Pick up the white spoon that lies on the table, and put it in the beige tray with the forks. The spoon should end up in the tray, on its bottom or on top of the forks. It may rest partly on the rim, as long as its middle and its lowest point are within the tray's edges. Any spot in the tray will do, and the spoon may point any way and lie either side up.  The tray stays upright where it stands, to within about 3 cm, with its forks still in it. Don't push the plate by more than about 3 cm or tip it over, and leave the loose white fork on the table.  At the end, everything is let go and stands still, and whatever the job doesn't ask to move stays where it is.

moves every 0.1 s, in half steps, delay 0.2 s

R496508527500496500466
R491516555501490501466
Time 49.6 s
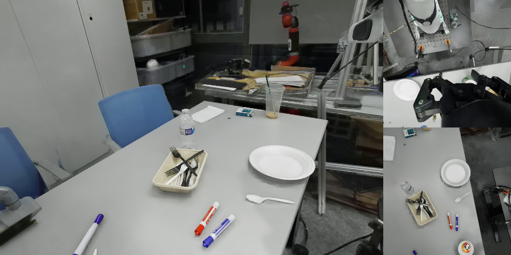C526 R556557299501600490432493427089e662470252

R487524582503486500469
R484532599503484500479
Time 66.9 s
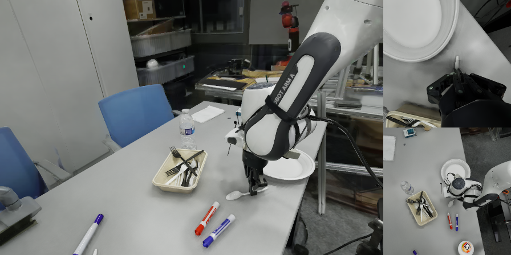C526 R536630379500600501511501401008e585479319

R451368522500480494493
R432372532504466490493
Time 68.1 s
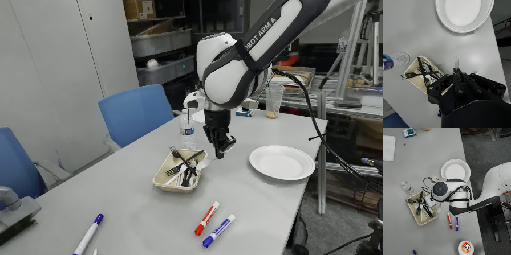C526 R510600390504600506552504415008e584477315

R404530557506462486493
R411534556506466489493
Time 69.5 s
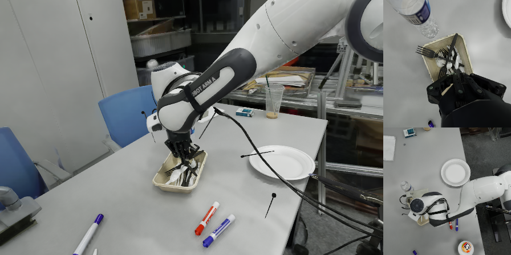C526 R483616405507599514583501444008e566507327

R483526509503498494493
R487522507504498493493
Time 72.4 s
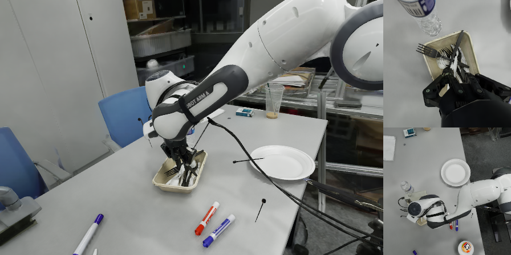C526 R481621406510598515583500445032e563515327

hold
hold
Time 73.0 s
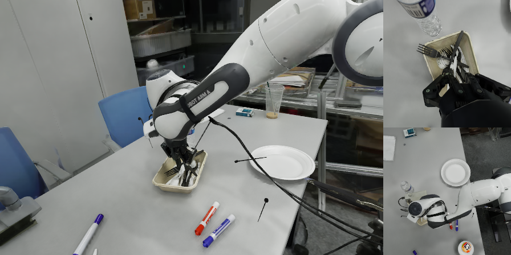C526 R481620406510598515583501445032e564513327

R488382477
R490360468
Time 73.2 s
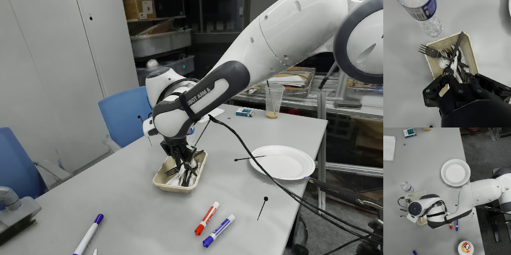C526 R480619406509598516583501445032e564513327

R491352463
R497396466496500496500
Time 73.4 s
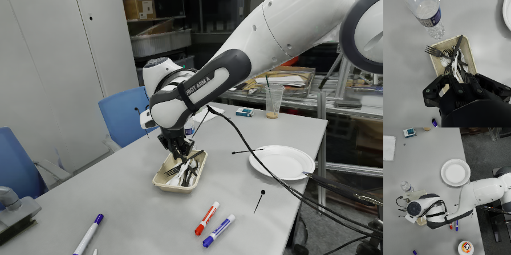C526 R478609406508598517583503445032e564508326

R501444473494500497500
R504488479493500496500
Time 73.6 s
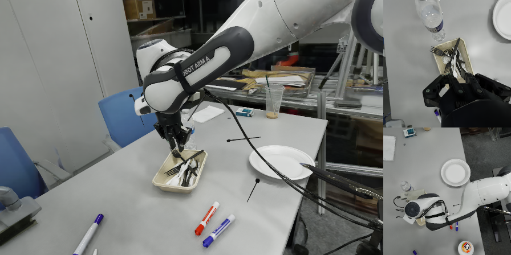C526 R477597405508598518583503445032e565503324

R504510484493500496500
R501514487493500499500
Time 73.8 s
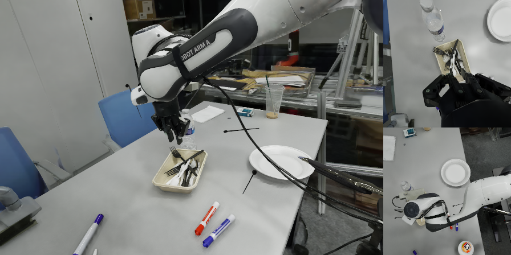C526 R477592404509598518584503445032e566500322

R498510490493500499500
R496506493
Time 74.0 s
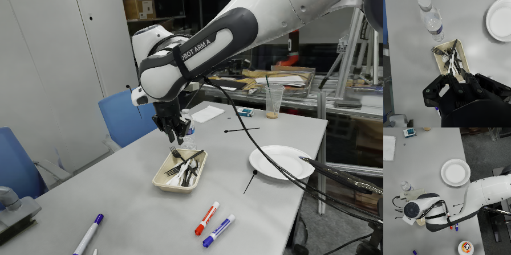C526 R478592403510598518583502445032e566500322

R494504494
R492502500
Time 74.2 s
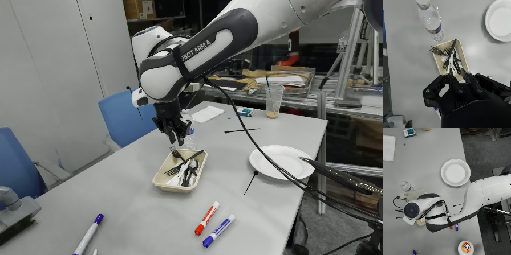C526 R478593403510598517584501445032e566500322

R492500503
R493500504
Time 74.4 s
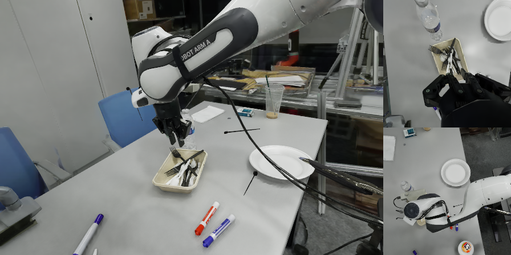C526 R479593402511598516583500445032e566500322

R494500506
R496502504
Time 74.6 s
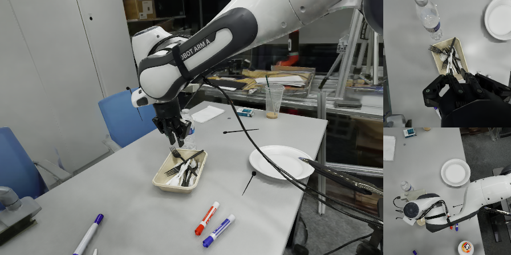C526 R478593401510598515583500444032e566500323

hold
hold
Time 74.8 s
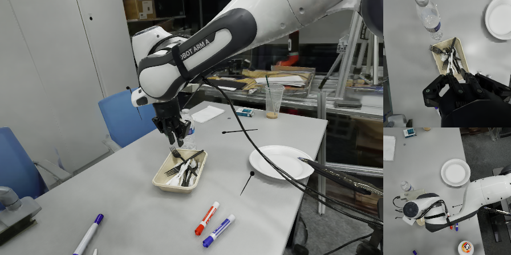C526 R478593402510598515583500444032e566501323

hold
hold
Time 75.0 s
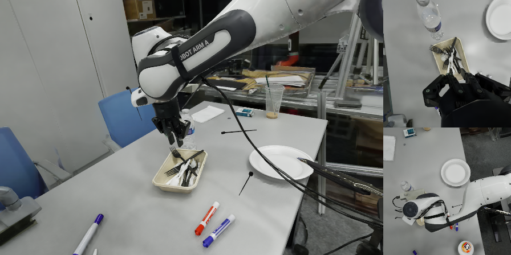C526 R478593402510598515583500444032e566502323

hold
hold
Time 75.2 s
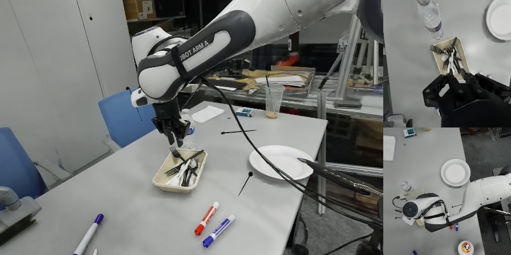C526 R477593402510598515583500445032e566502323

hold
hold
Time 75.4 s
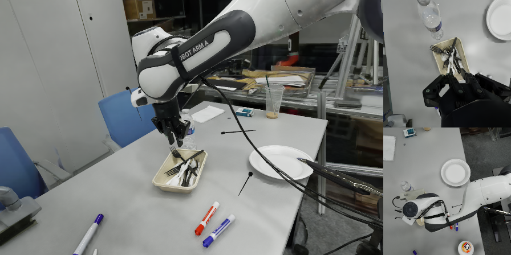C526 R477593402510598515584500445032e566502323

hold
hold
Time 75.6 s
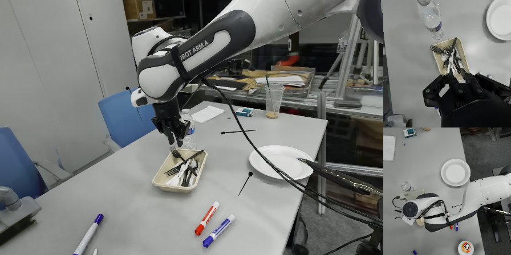C526 R477593402510598515584500445032e566502323

hold
hold
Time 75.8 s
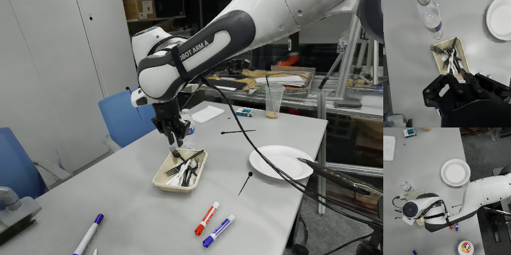C526 R477593402510598515584500445032e566502323

hold
hold
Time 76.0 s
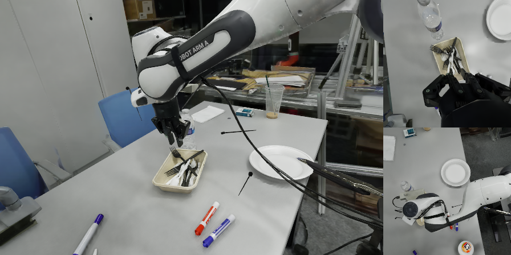C526 R477593402510598515584500445032e566502323

hold
hold
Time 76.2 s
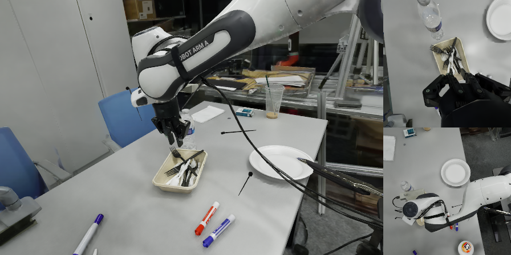C526 R477593402510598515584500445032e566502323

hold
hold
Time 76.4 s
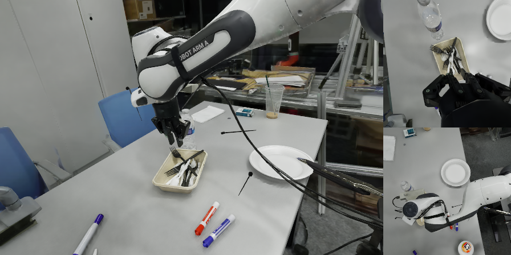C526 R477593402510598515584500445032e566502323

done
